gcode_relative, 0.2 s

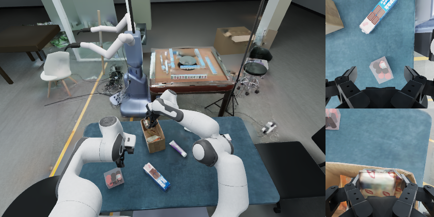R 676 168 199, -14 56 -81, 91 40 11, 68. L 332 256 323, 2 -1 -100, -100 -1 -2, 85. Camera -87 25 1148, 70 2 -72, 2 -100 -1

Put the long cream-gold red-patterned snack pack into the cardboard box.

T1 G91 G1 X2.1 Y-2.3 Z-18.8 A0.0 B0.0 C0.0 S28.1
